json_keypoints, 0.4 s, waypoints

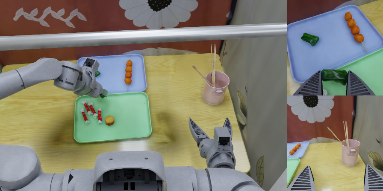R 356 -265 158, 93 -2 -37, -3 -100 -1, 119. L 568 137 61, 45 -17 -88, -36 -93 -1, 56. Camera -236 -16 1149, 58 -2 -81, -4 -100 0
{"right": {"points": [244.6, -262.8, 202.4, 358.1, -195.8, 159.1, 354.2, -334.9, 157.2]}, "left": {"points": [514.5, 157.5, 166.9, 554.4, 102.0, 61.2, 581.9, 172.8, 61.7]}}

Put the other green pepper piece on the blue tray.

{"right": {"points": [244.6, -262.8, 202.4, 358.1, -195.8, 159.1, 354.2, -334.8, 157.2]}, "left": {"points": [660.0, 182.1, 170.0, 718.0, 141.3, 66.8, 724.6, 212.2, 67.1]}}
